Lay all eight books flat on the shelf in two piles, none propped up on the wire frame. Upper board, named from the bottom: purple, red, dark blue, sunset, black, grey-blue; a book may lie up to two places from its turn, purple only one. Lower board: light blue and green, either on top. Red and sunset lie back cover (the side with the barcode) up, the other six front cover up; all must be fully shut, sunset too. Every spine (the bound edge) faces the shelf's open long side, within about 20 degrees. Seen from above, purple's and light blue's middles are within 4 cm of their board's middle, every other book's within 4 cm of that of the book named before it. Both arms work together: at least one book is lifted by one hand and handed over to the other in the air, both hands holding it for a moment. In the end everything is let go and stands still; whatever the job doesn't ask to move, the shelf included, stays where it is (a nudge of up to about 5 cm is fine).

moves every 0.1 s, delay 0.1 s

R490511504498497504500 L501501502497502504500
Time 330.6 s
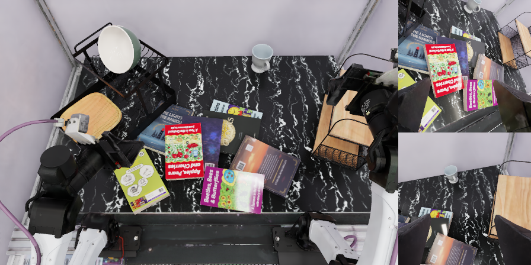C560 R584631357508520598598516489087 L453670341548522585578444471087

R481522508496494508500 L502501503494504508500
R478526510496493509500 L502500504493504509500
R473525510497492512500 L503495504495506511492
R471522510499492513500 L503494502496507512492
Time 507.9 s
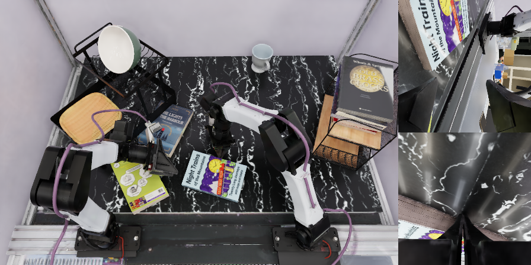C560 R515744364489599492596512524000 L478722341594533497531408474067

R506492484498501496500
R506492486498501497500
R504493492
R503496497
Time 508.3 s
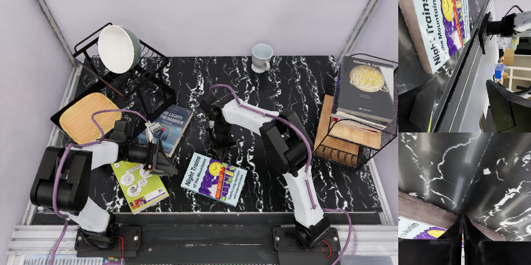C560 R516743360492599490597510523000 L478722341594533497531408474067

R502499501
hold
R500501502
R500501502
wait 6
R499501496500505499500
R497501490500510499500
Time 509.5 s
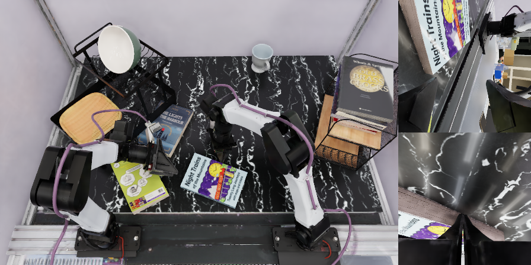C560 R516742359492599490597510522000 L478722341594533497531408474067

R496501484499510498500
R493499479498508498500
R489498478498504498500
R488498477497503498500
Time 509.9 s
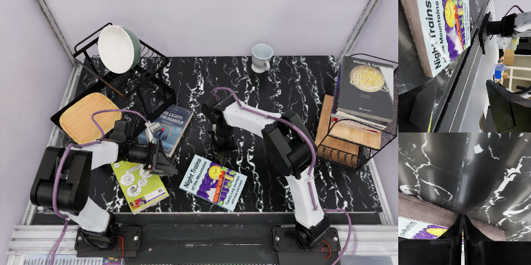C560 R516742356494599489599507514000 L478722341594533497531408474067

R490499477497502499500
R493498479497502499500
R495498482497502499500
R493497484
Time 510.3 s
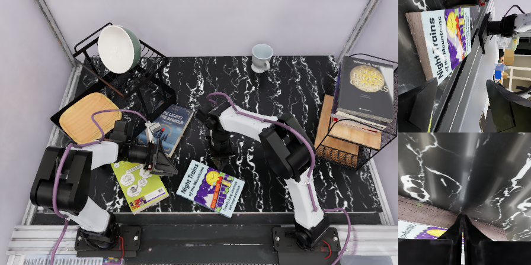C560 R514743351496599488599505512000 L478722341594533497531408474067

R493497484
R494498483497501499500
R494498483497500499500
R494498486497500500500
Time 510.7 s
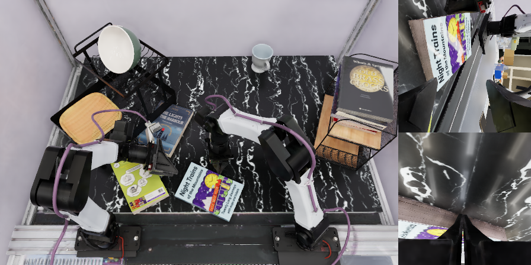C560 R513742349497599487599504511000 L478722341594533497531408474067

R495498488
R496498490
R497498491
R497498491
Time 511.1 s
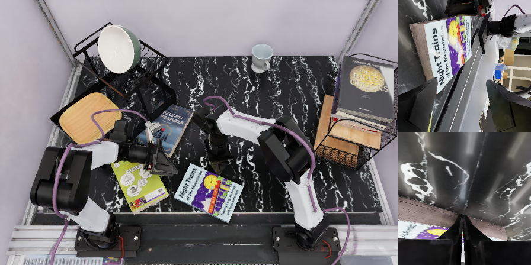C560 R513742348498599486599504511000 L478722341594533497531408474067

R497498492
R497498493
R498498496
R498499496
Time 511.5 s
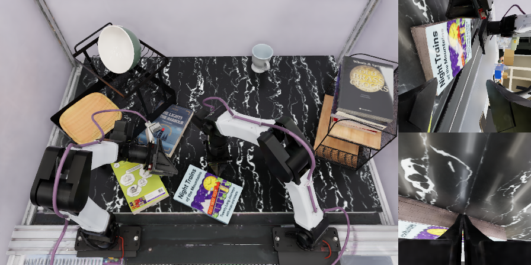C560 R513742347498599486599504511000 L478722341594533497531408474067

R499499496
R499499496
R499499497
R500500497
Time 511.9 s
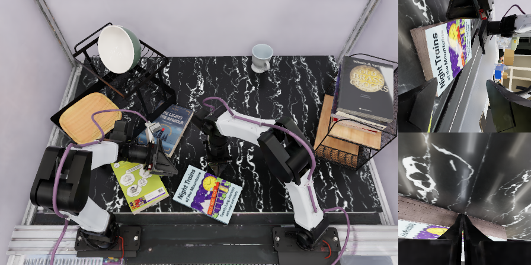C560 R512742346497599486599505511000 L478722341594533497531408474067

R501500498
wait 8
R504500505 L499507502501501500500
R506500511 L498514503501503500500
R506500511 L498514503
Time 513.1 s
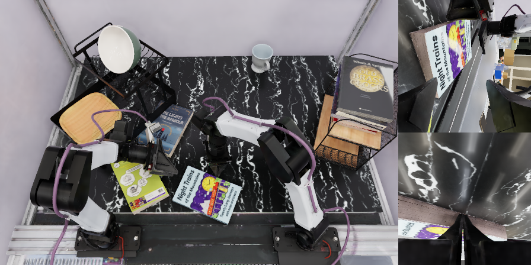C560 R512742346496599485599505511000 L478723341594533496531408474067

R505500510 L498510503
R502501511 L499501504
R500502512 L500497505503501499500
R500489513 L500497504
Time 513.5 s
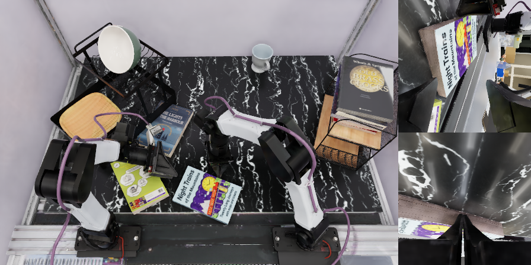C560 R513741345497598483599505511000 L478726341594533495531409474067

R501477514 L501497503
R500466514 L501498503
R500460515504501501500 L501498502
R502456507508499501500
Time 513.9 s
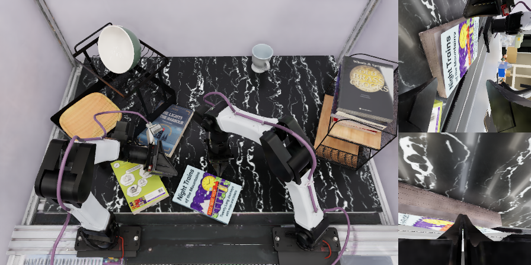C560 R513736345498598479599504511000 L478726342594533495531409472067

R504454501513497502500
R504462500514497502500
R504475491517494502500
R507491480518493500500
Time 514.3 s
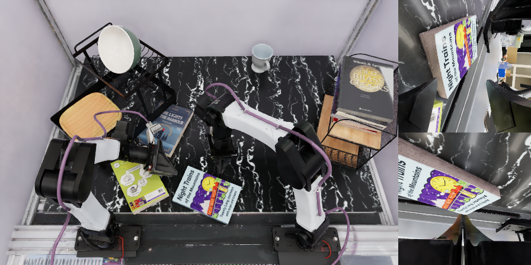C560 R514722341495598483599508514000 L478726342594533495531409472067

R509502476520492498500
R501507480524493500500
R493511487526494503500
R490518488527495504500
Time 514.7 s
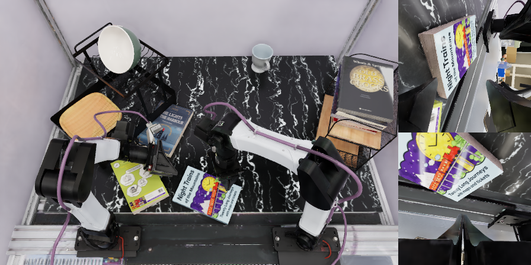C560 R518720325499599489596504526000 L478726342594533495530409472067

R488516502522499504500
R487513502523499505500
R486509500524498507500
R490510490526496506500
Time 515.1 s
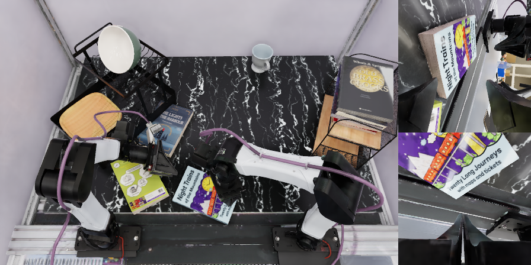C560 R519724315499600500594501535000 L478726342594533495530409472067

R489516486525495507500
R486522494524497508500
R485521507520501508500
R481520517517504508500
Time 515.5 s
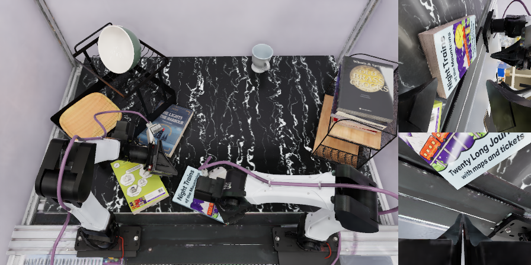C560 R522729302499599512589496546000 L478726342594533495530409472067

R477518524515505510500
R478514524514505509500
R480510522512504508500
R480505521512504507500
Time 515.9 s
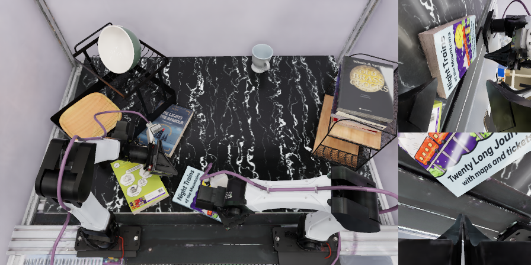C560 R522733302497599516589496545000 L478726342594533495530409472067

R482504521511503506500
R483504520511503505500
R484504520511503505500
R486504519510503505500
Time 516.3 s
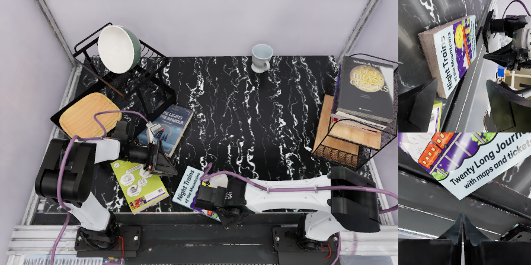C560 R521734303495598518590496544000 L478726342594533495530409472067

R488503516508502504500
R491507512506502503500
R495513508504501501500
R498512504
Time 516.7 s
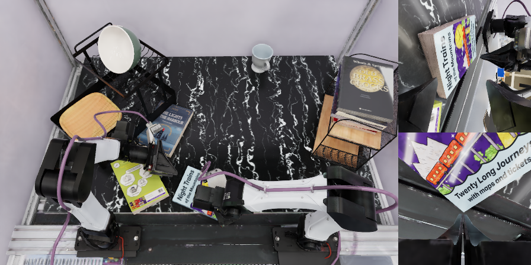C560 R517735307492597524591497542000 L478726342594533495530409473067

R500511502
R499509501
R499509500
R501510499
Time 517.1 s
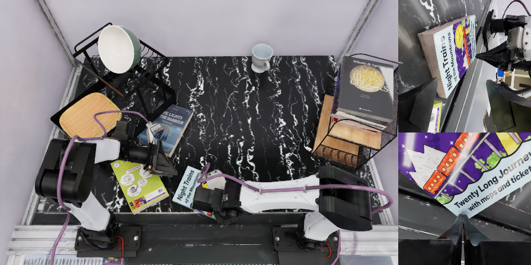C560 R517738307493596526591496542000 L478726342594533495530409473067

R501511498
R501513498
R501514497
R501513498
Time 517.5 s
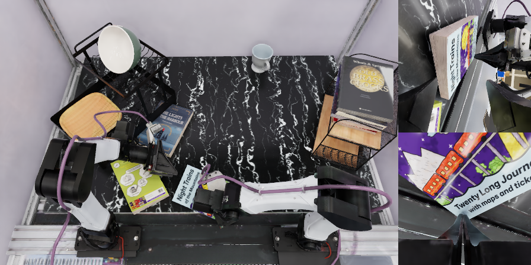C560 R517740307492596526591496542000 L478726342594533495530409473067

R501511498
R501509499
R501508499
R501508499
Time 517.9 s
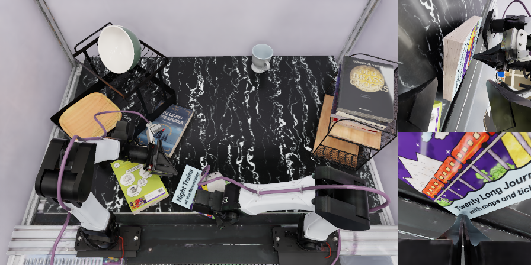C560 R517741307492596526591496542000 L478726342594533495530409473067

R502508499
R501508499
R501508499
R502508499
R502508499
R502508499
R501508499
R501508499
R502508499
R502508499 L501505498500499499500
R502508499 L502510497501498498500
R502508499 L505512494500499497500
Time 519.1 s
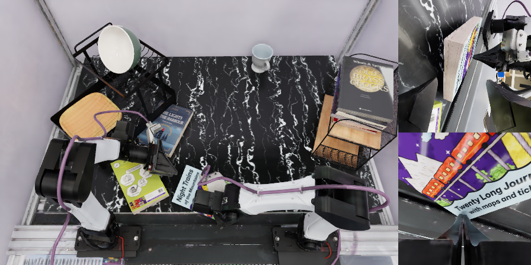C560 R517741307492596526591496542000 L478726342594533495530409472067

R502508499 L508512493499501497500
R502508499 L514507494500505497500
R501508499 L520504493501508498500
R501508499 L524505490501511499500
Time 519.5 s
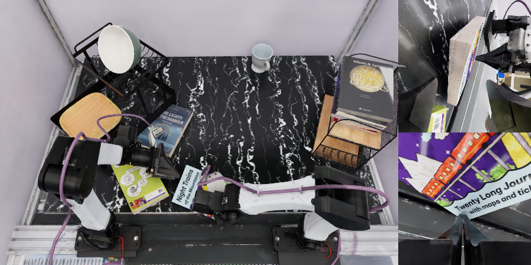C560 R517741307492596526591496542000 L480729340595531494528408472067

R502508499 L527507490500512500500
R502508499 L529511491500512501500
R502508499 L529514491501511501500
R501508499 L520509497502507501500
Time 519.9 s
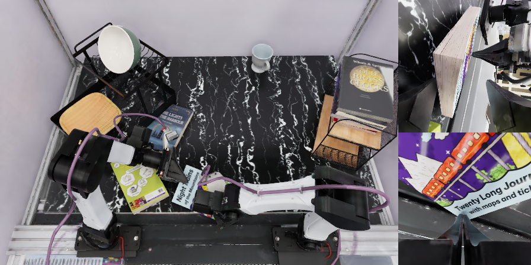C560 R517741307492596526591496542000 L488731335594529480522407471067

R501508499 L512503505504503501500
R506500497 L505500509504500501481
R511493496 L503500508503499501481
R521487492 L502501507502499501460
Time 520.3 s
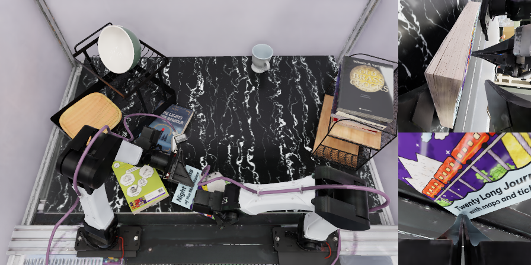C560 R517741307492596526591496542000 L492732334593529475520407469056

R531482489 L502501506502499501460
R537474495504497498500 L501500506502499501460
R539469503509495496500 L501500504501499501479
R535467515515491493514 L496495505502498502480
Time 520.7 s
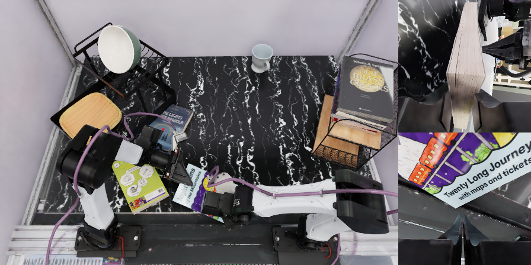C560 R522737305491596526591497542000 L492732334593528475519407469021

R533469523519488490508 L493488506503498502481
R529469529522486487511 L489480506503499502490
R524466533523485487500 L486474506504499502490
R519461534524485488509 L488479505504499501490
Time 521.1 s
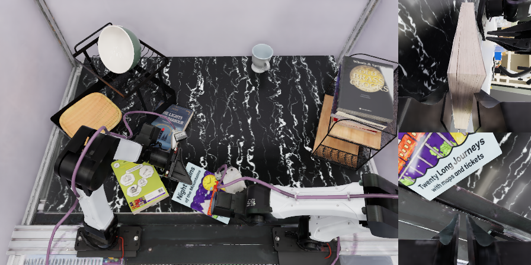C560 R531729310493591542587484547010 L491729335592529475521407470019

R515455535525484489506 L492484501
R513452534526484490511 L495491496
R513452533526484489507 L497492496
R513451532526485489512 L501479505499501499490
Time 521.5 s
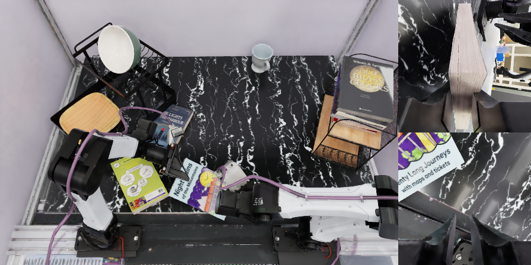C560 R535720319495580560578465552022 L489726337592531477523408469019

R513450532527485489508 L506466514498501499490
R512452529525487490514 L517462522496502500490
R512455525523488491509 L526463524494502499490
R512460522521490491506 L530471518490502499490
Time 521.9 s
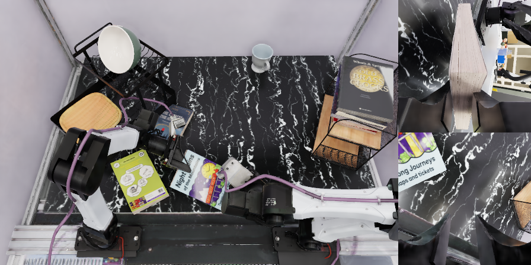C560 R539709327493565575567447552036 L492720344592534478525410466019

R512462521520491491511 L533478514484502500490
R512465521520492491510 L533480515482501501490
R512467520520492491508 L532477518483500501490
R513470519520493491511 L531471521484499500490
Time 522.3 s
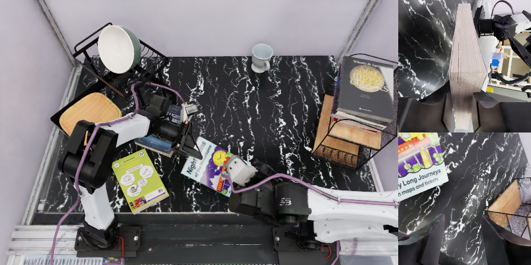C560 R542700332490552585559435547049 L501715352591534475527408471019

R512470518520493491511 L530469522484498500490
R511471517519494491508 L529470521484498500490
R509473514519494491500 L529472522485497501490
R506475511519493491500 L529473522486496502490
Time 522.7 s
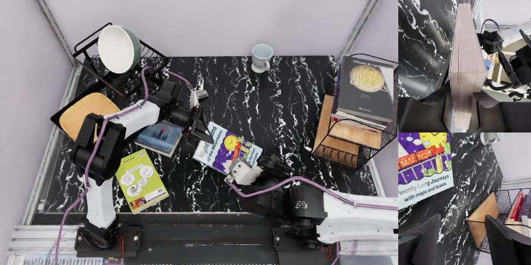C560 R545694336486538591550423540060 L510707361591534476529407479019

R505477508518493491500 L529474522487496502490
R503477505518493492500 L531474522488496502490
R501476502518492493500 L533474521488495502490
R500478499518492493500 L533475520489495502490
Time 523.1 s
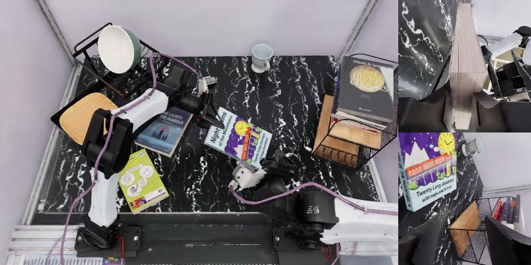C560 R548690338483527595542415532060 L517702370591535478532406485019

R501480498518492493500 L533471512487498500490
R502481498516493494500 L532469505487500498490
R502483498515494495500 L528469499486502497490
R501484498512495496500 L524472495487503497490
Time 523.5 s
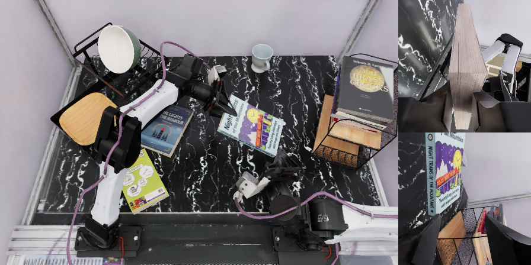C560 R549687337475512596535409521060 L527695377591535480535406492019

R498487500510496497500 L519473492488504497490
R497487503508496498500 L514475489489505496490
R496490504507497499500 L510477487489506496490
R496491505505496500500 L508479486490507495490
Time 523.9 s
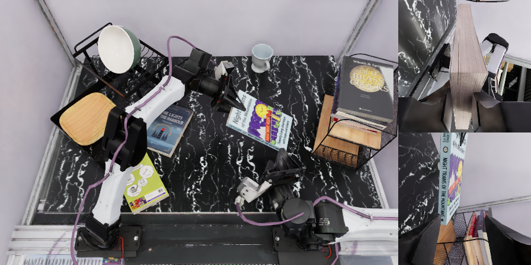C560 R549685337472504596529405512060 L533690378591534478535406500019

R494492504504495501500 L508479485491507494490
R493492504504495501500 L507479484491508494490
R492493504504494501500 L507478483492509493490
R492494504504494500500 L508476483492509492490
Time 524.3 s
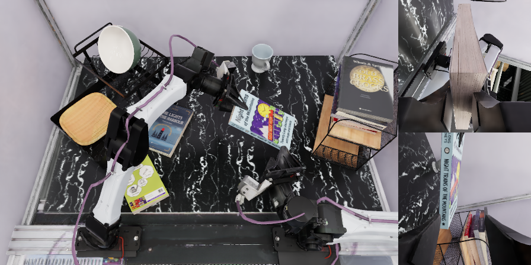C560 R550684339474501596529405509060 L534688377591534477536407504019

R492494503503494501500 L506478484493508493490
R492494501503494501500 L504481485494508493490
R492494500502494502500 L503483488495507493490
R493495500502495502500 L502484488496507493490
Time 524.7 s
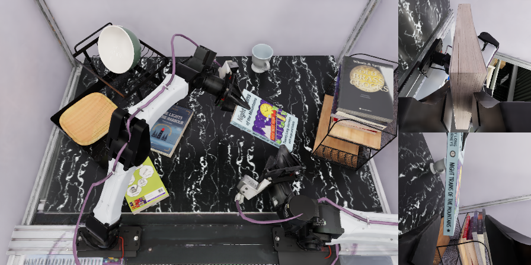C560 R550684340473499596527404507060 L536686376591532474535406506019

R494495500501495502500 L502485489496507494490
R495496500501496501500 L502485489496507494490
R496498500501497501500 L502486490497506494490
R497499500 L501489490497505495490
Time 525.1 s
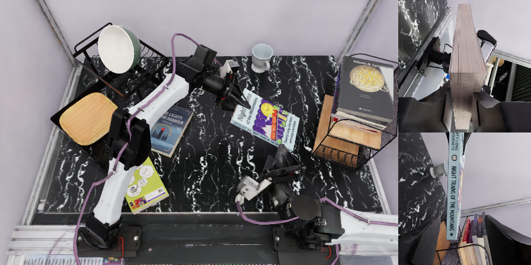C560 R548683340470497595528404507060 L536685376591530472533406507019

R499500500 L500492492498504496490
L500495495499503497490
L499498498
hold
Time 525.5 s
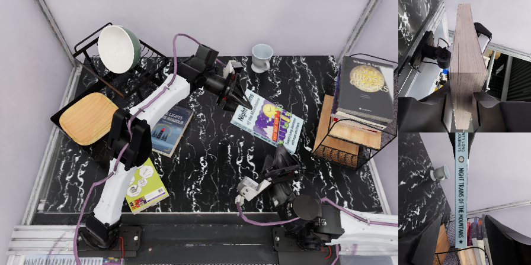C560 R548683340468497595529404506060 L537682373591525467529405508019

hold
L499502501
L499502501
L499502501
L499502501
L499502501
hold
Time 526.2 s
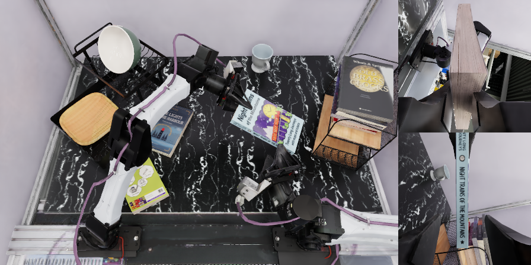C560 R548683340468497595529404506060 L537682373591525467529405508019

hold
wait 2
R495500508499501499500
R491500516498503499500 L500501501
R487499522498503499500
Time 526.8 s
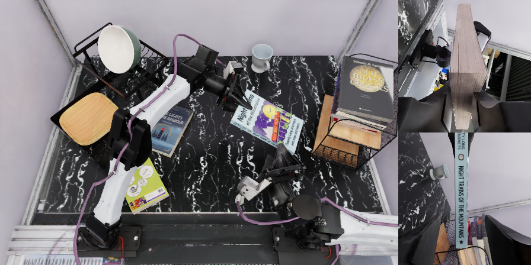C560 R548683341470497595528404506060 L537682373591525467529405508019

R481496524
R480487523500497507500
R481480523502496511500
R481475522503495512500
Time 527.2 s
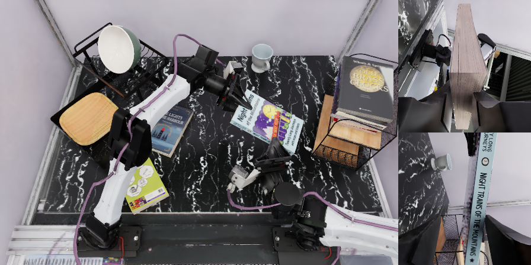C560 R547688349476504597519402508060 L537682373591525467529405508019

R482474522504494512500
R484474515504494511500
R486475508504495511500
R487477502504495510484
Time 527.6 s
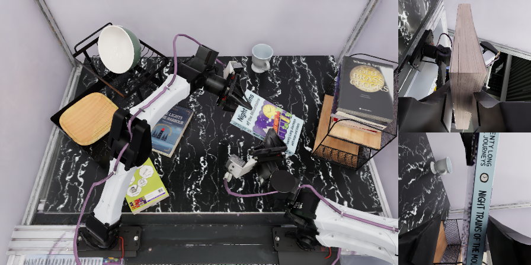C560 R545688355476504597521403509060 L537682373591525467529405508019

R490477501504496509484
R491478501503497508488
R492482500502497507500
R493484500502498506500
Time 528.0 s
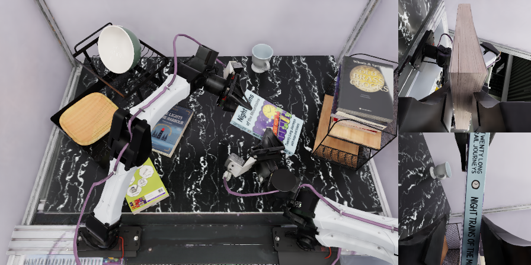C560 R543686355474501596524403508045 L537683373591525467529405507019

R496491500501499504500
R498497500
R499499499500499500460
R499499499501500500460
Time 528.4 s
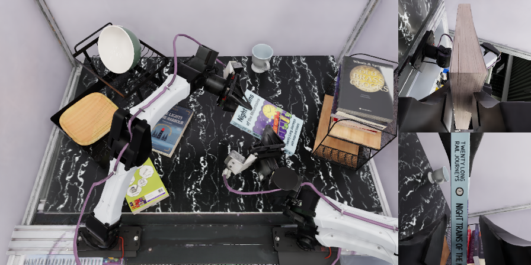C560 R542683356473499596528404507045 L537683373591525467529405507019

R499499499501500500469
R500498500501500500483
R500498500501500499483
R500498500501500499483
